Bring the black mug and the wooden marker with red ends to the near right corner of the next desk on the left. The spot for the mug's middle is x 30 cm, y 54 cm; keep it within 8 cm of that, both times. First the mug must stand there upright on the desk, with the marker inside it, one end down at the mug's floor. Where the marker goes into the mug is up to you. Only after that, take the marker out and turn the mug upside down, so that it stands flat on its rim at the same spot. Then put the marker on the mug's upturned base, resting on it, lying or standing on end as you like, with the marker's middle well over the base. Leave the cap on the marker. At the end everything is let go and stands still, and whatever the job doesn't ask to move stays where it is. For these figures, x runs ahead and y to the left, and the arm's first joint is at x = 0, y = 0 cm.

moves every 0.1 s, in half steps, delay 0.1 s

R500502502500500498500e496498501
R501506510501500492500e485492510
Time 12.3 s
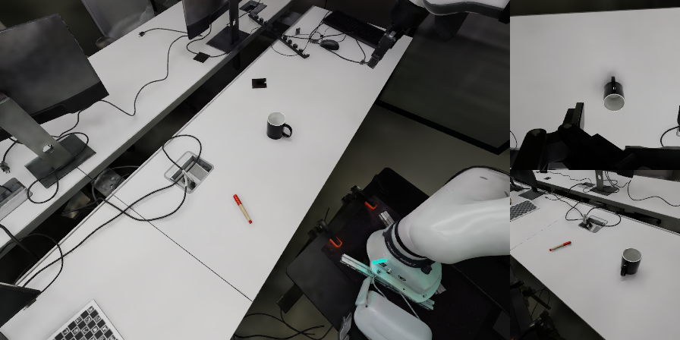C559 R581608403489598515439506421087e631549281

R501512522502500482500e465484520
R501520538502500472500e443476537
R499528558503500460500e418468556
R494540578502500452500e397466580
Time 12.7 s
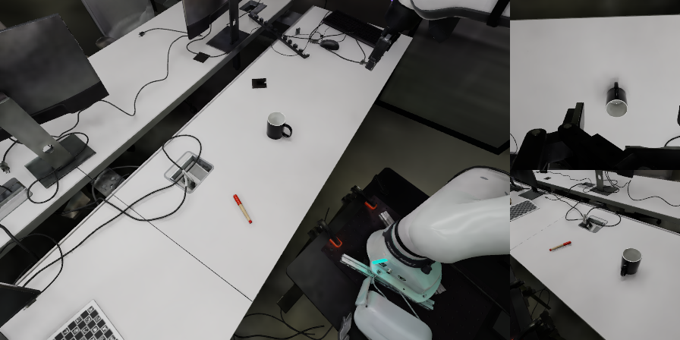C559 R581611404496599515441510420087e628547283

R488556593501498446500e382466604
R478574606497494443500e375474629
R469596615495490443500e374486651
R459620618491486446500e381502672
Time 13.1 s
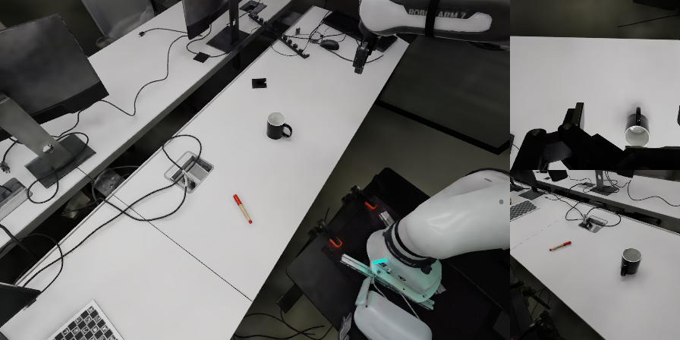C559 R579620414522596516449525418087e614544295

R447644618488482454500e393520688
R435664613485480462500e410540700
R424682605483478472500e429562707
R413694594480476483500e453580708
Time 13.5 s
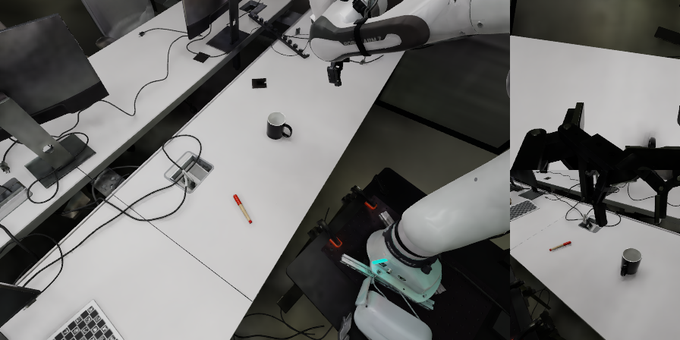C559 R571642427543589513465530411087e599546318

R401700582480476495500e480598705
R392696571479478507500e503614696
R385684560481484520500e525626683
R380664553482490530500e543634665
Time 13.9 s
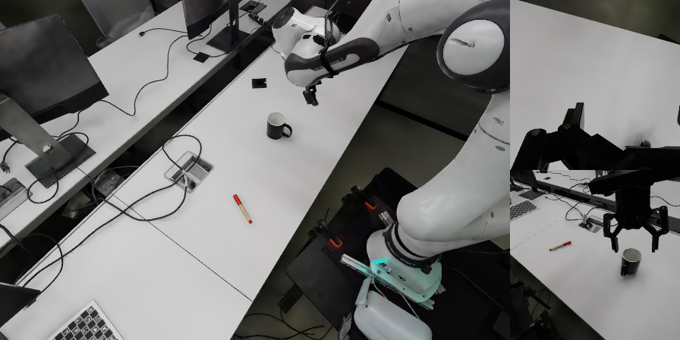C559 R560669434547587511479523405087e594555343

R381638551485496538500e558638647
R385612552488502545500e569640626
R394584555490506547500e573636606
R406560559494512548500e574632586
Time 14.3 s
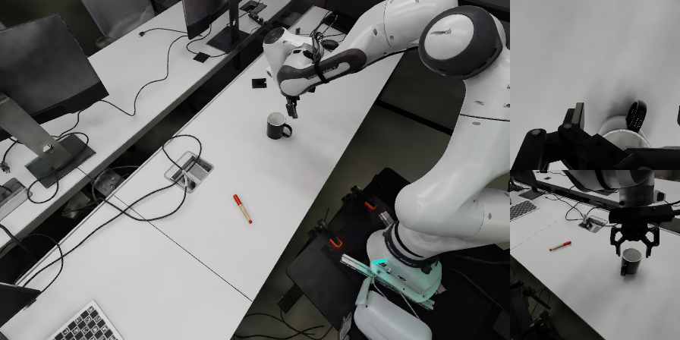C559 R542693439531595504483510402087e601575365

R419538562494516546500e570622569
R434524560497518542500e564610553
R448512558497518536500e553594539
R461506550498516530500e543576528
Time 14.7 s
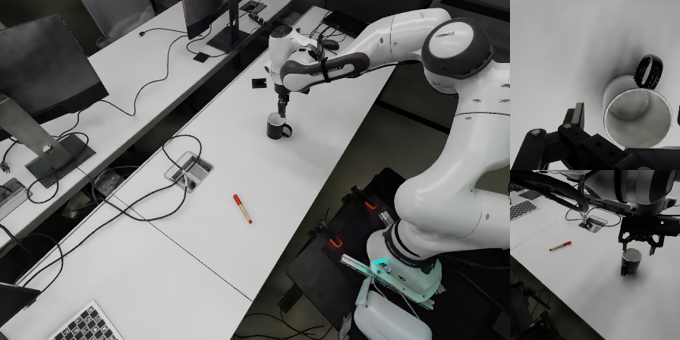C559 R532699445514599501477504403087e610589375

R473502537499512522500e528554518
R481500526500508514500e517536510
R488508519498506512500
R494516515499506510500
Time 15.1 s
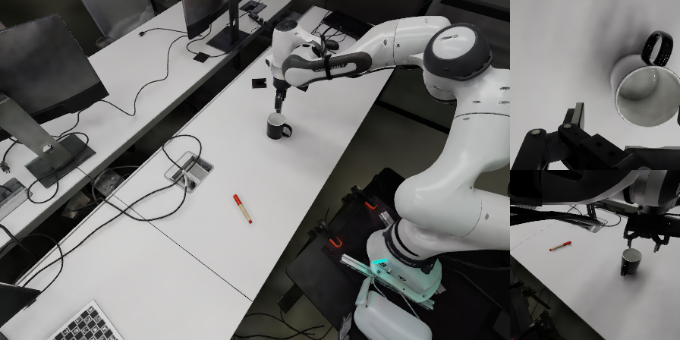C559 R528698450504600501472502404087e614595377

R498520514499504510500
R498520512497504508500
R497520510497504510500
R497522508495504509500e517534510
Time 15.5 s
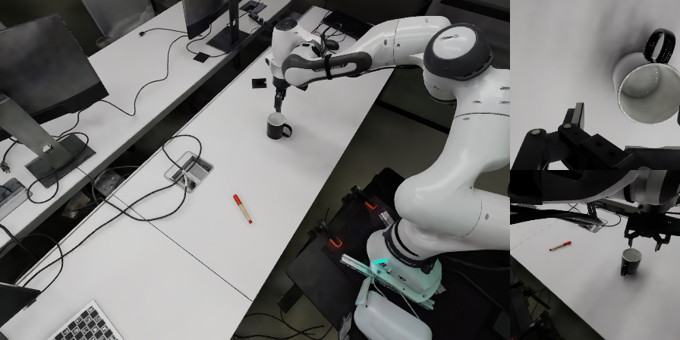C559 R527697451504600502472503404087e614595377

R499522508495504509500e517534510
R499522508495504509500
R499524508495504507500
R501524506495504507500
R501524506495504507500
R501524506495504507500
R501524506495502507500
R499542508495504509485
R497560510493504511485
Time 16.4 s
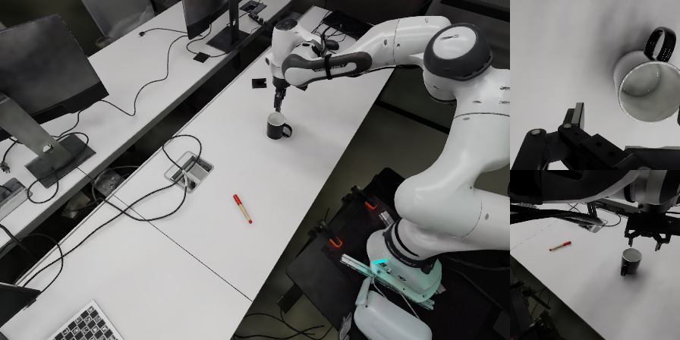C559 R527697451504600502471503404085e614595377

R495574511492504513472
R492588513490504515482
R490600515490504515469
R490612515490506517476
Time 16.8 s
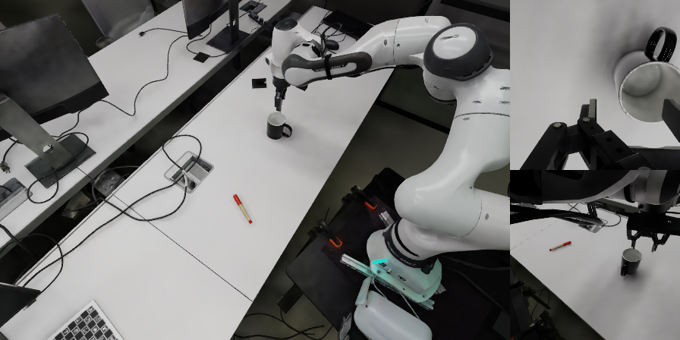C559 R527697451504600502471503404060e614595377

R490612517490506517485
R490620515490506517494
R488628515490506517500
R488634515490506517500
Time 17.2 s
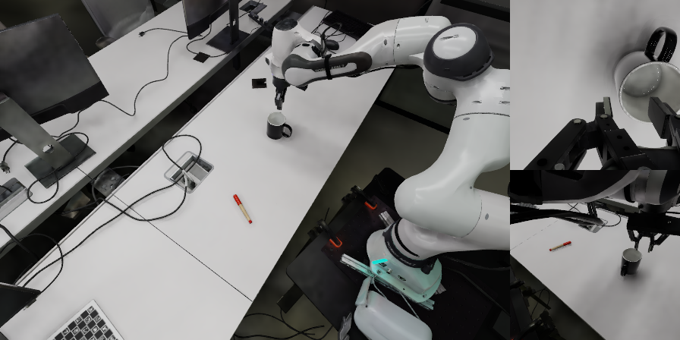C559 R527697451504600503471504404040e614595377

R488634515490506517500
R488640515490506517500
R488640515488506517500
R488640515488506517500
R488640515488506517500
R488640515488506517500
R488640515488506517500
R488640515488506517500
R488640515488506517500
R488640515488506517500
R488640515488506517500
R488640515488506517500
R488640515488506517500
R488640515488506517500
R488640515488506517500
R500500500500500500500
hold
R500490498
R502494496
R506498497
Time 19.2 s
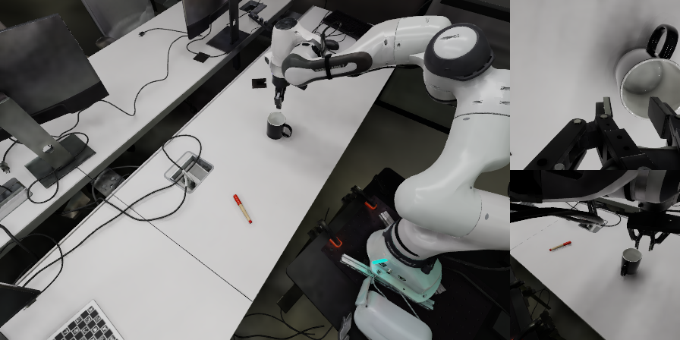C559 R526696452503600503472504404040e614595377

R508500499e500496498
R510502499e500496498
R508502499
R508502499
R508500501
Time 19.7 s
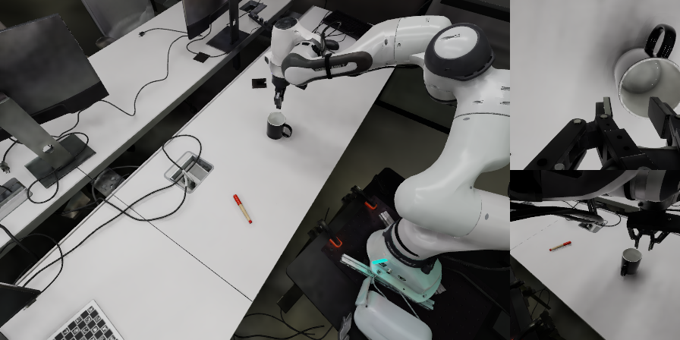C559 R526695451504600503472504404040e614595377

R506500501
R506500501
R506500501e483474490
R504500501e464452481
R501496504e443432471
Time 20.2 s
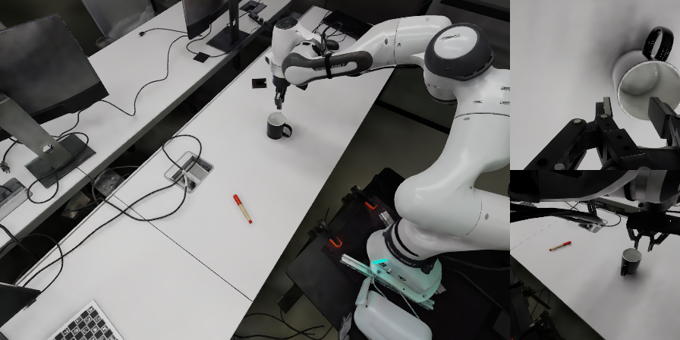C559 R527697451503600501470502405040e613594377

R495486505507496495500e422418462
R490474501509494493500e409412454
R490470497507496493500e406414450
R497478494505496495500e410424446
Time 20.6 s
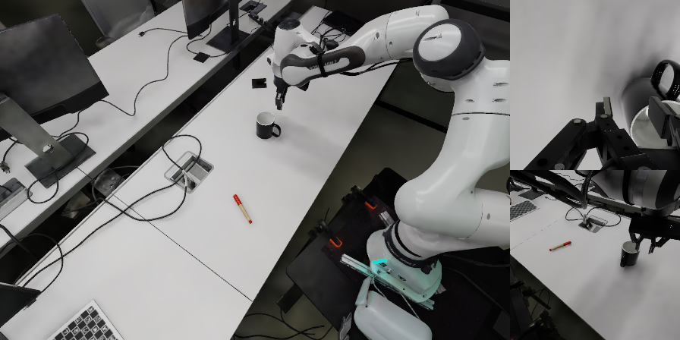C559 R527697452502600501470501404040e605586373

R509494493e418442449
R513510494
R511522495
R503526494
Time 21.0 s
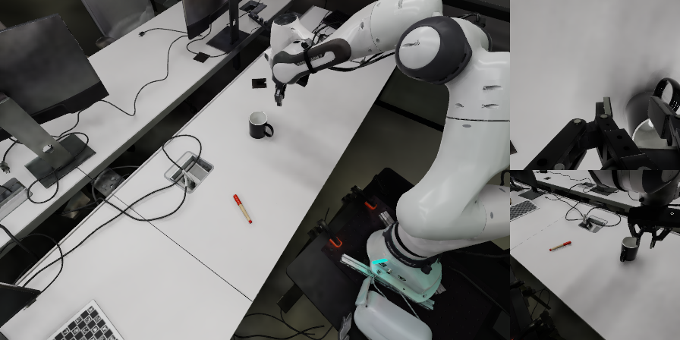C559 R527692452505600504472506404040e593576366

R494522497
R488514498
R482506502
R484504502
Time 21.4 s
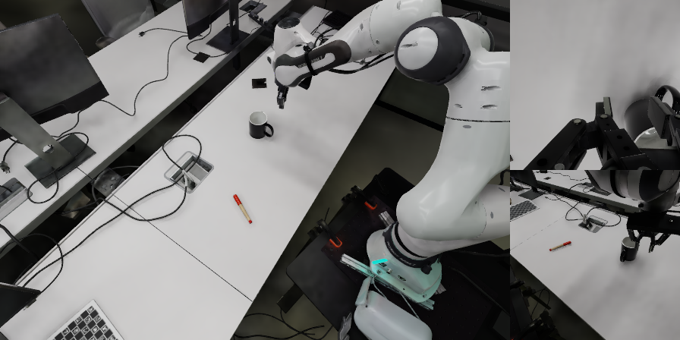C559 R529695451504600503472504404040e593576365

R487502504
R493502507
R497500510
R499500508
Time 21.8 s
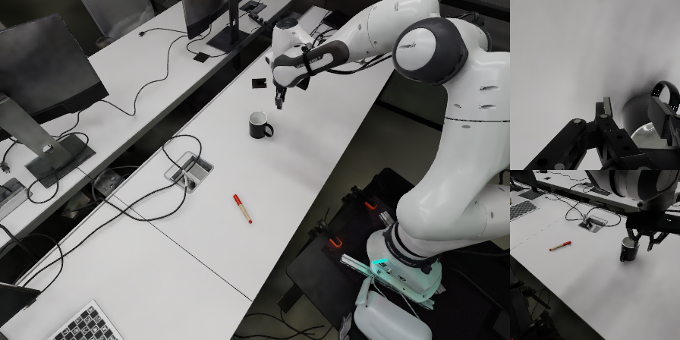C559 R527695451504600503472503404040e592576366

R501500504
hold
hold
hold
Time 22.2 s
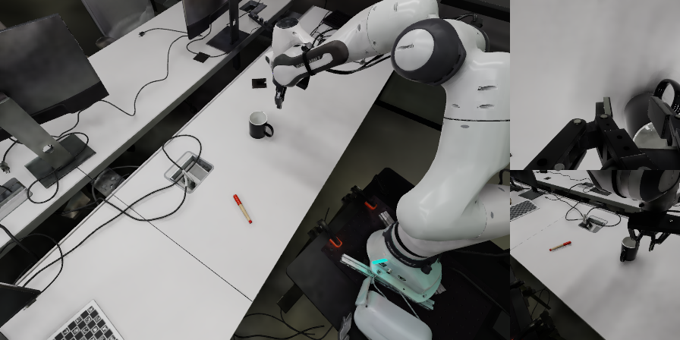C559 R527696452503600503472504404040e592577366

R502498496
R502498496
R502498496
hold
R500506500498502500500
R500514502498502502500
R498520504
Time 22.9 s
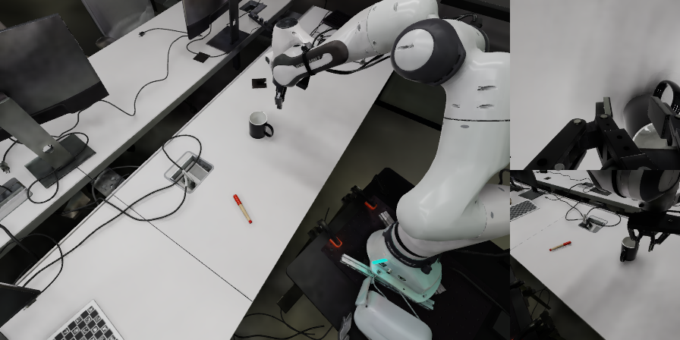C559 R527696451504600502472503404040e592577366

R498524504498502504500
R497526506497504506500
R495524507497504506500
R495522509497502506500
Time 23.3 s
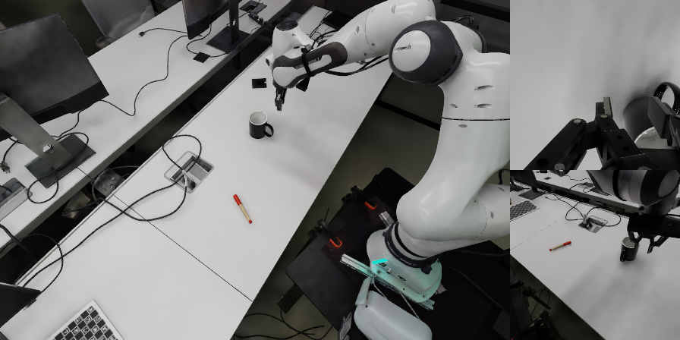C559 R527699451503600500471501404040e592579367

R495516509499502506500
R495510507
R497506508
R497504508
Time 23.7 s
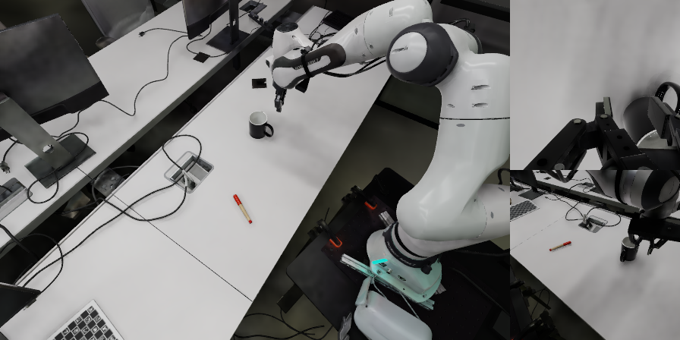C559 R527701451502600499470500405040e592581368

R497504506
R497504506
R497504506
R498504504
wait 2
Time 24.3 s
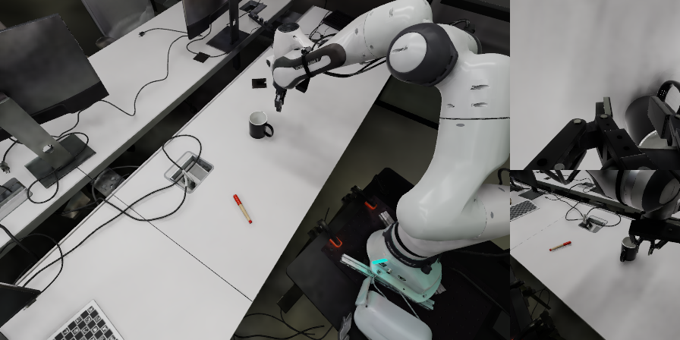C559 R527701452501600500470500405040e592581369

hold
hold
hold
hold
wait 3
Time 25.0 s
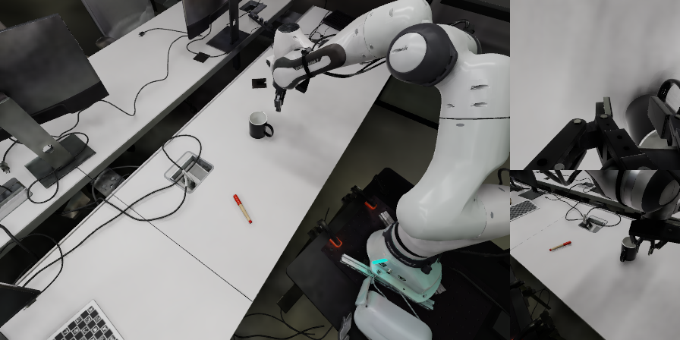C559 R527701452500600500470500405040e592581369

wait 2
R476500501
R447500503
R423502506
R408504508
